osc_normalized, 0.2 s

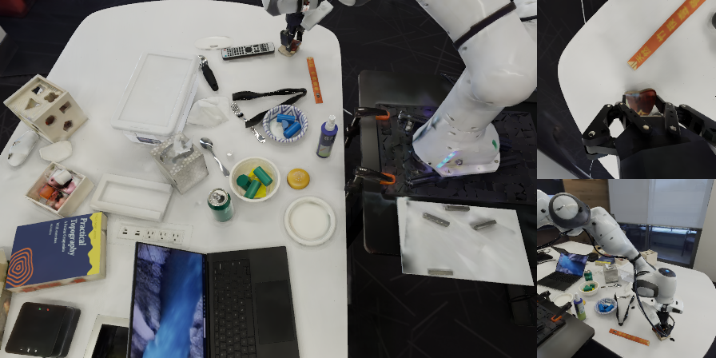R 408 -515 41, -2 0 -100, 57 82 -1, 64. Camera 416 544 994, 4 -45 -89, -100 -8 0

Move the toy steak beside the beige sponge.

[-0.002, 0.000, -0.031, 0.000, 0.000, 0.000, 0.46]
